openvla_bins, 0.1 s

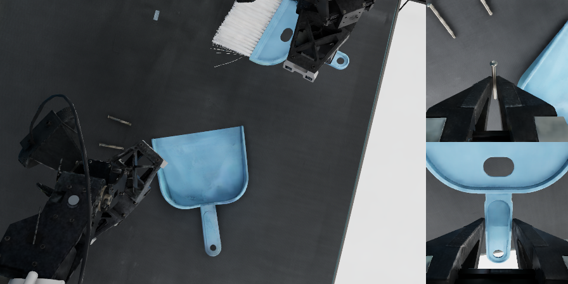R 159 -144 624, 9 18 98, 50 -86 11, 24. L -127 76 624, 2 11 99, 68 -73 7, 2. Camera 693, -1 -14 -99

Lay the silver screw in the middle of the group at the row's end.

128 128 128 128 128 128 0 119 135 128 128 127 114 0
